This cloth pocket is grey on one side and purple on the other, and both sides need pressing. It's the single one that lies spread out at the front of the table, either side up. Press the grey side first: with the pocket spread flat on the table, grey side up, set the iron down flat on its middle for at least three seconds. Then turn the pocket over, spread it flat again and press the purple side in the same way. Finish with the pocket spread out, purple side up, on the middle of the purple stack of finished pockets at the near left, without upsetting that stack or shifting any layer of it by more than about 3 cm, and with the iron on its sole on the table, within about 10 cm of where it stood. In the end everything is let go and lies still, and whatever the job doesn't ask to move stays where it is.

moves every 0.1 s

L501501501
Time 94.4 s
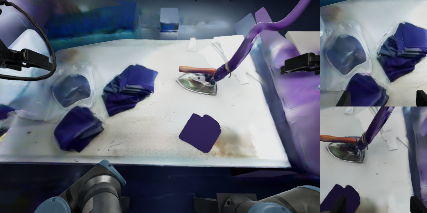C560 R596584326501588548600500497088 L413584330503588547600498497087

L502502502500499499500
L505505505499498498500
L508507508498497496500
L512511512497497495500
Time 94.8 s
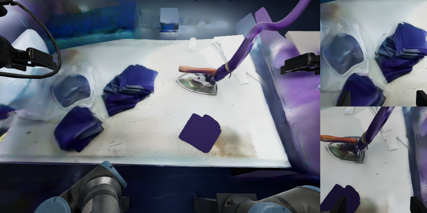C560 R596584326501588548600500497088 L415586332505589546600495500087

L515513514497496494500
L519515516496495493500
L523518517495494493500
L528521518494493492500
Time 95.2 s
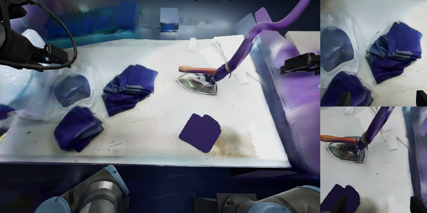C560 R596584326501588548600500497088 L422591337510590542599486507087

L532523519494492492500
L537527519493492492500
L541529519492491493500
L546532517491491493500
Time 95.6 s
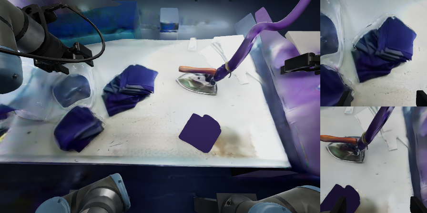C560 R596584326501588548600500497088 L434599344514592536596479517087

L550534515491490493500
L555537512490490494500
L558538509490489495500
L562540505490489496500
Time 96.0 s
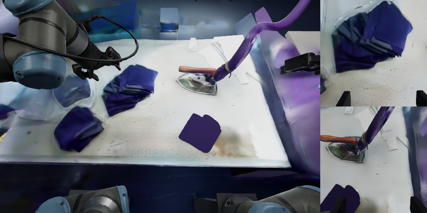C560 R596584326501588548600500497088 L456614349518595526590474534087

L564541501490489496500
L567543496490489498500
L568544490490488499500
L568545485490488500500
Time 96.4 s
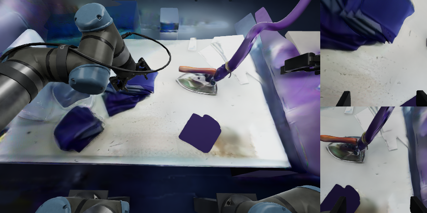C560 R596584326501588548600500497088 L477627347517597517584476548087

L567546479490488501500
L565546475491488502500
L563545470492489503500
L560544467493489503500
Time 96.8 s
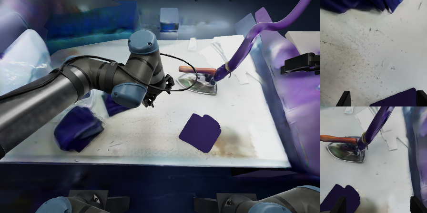C560 R596584326501588548600500497088 L504646337513599508575485564087

L557543463494490503500
L552542461495489504500
L547540459496490504500
L542538459496491504500
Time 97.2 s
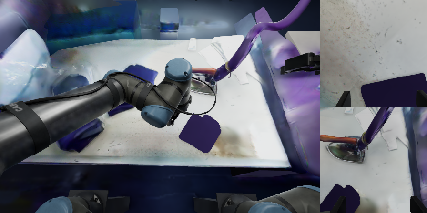C560 R596584326501588548600500497088 L523661323508600503567493574087

L537535460497492504500
L532532462498492504500
L528529464499493504500
L523525467499494503500
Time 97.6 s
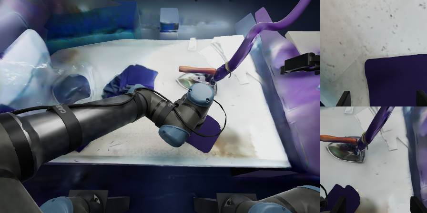C560 R596584326501588548600500497088 L535672310503600501560498580087

L518521472499495503500
L513517477499496503500
L509513484499497502500
L506507491
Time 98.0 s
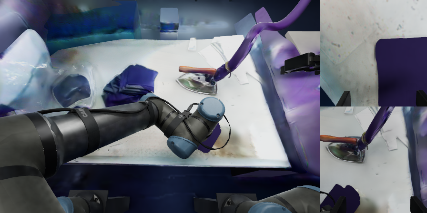C560 R596584326501588548600500497088 L539678302500600499556500583087

L504503497
L502501498
hold
hold
hold
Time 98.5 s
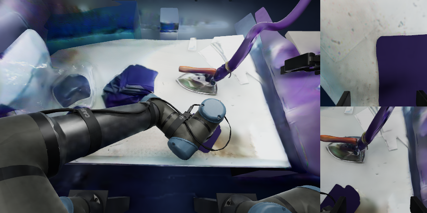C560 R596584326501588548600500497088 L540678301500600499555500583087

L500506500500500500460
L500512499500500500460
L500517498500500500460
L500517498500501500460
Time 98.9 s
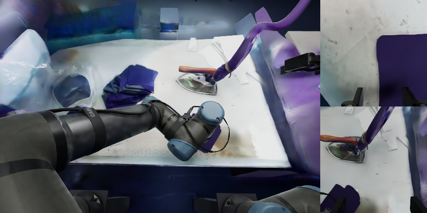C560 R596584326501588548600500497088 L540682301500600500556500583051

L500512499500501500473
L500506499500500500483
L500502499500500500463
L500501499500500500470
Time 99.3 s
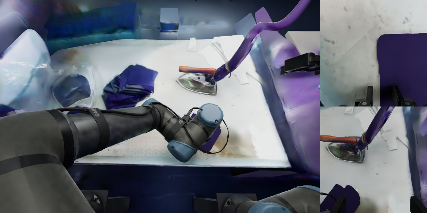C560 R596584326501588548600500497088 L540684301500600500556500583022

L499501500500500500471
L499501500500500501486
L499501500500500501491
L500500500500500500491
